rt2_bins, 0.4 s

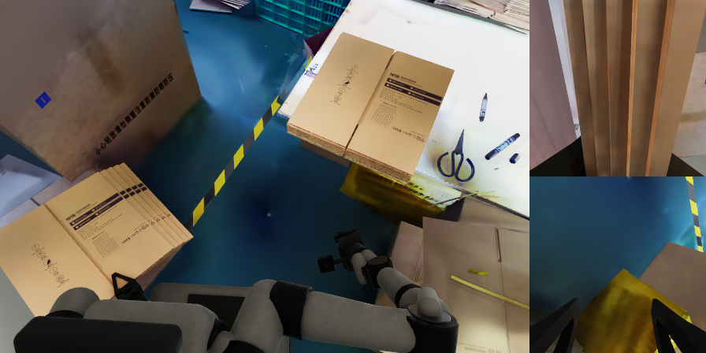R 313 -381 342, 52 25 -82, 74 35 58, 57. L 173 301 315, 64 77 -4, 21 -12 97, 28. Camera 3 -196 1415, 44 5 -90, 6 -100 -3

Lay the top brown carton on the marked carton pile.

0 128 128 128 128 128 128 92 129 131 120 130 126 139 255
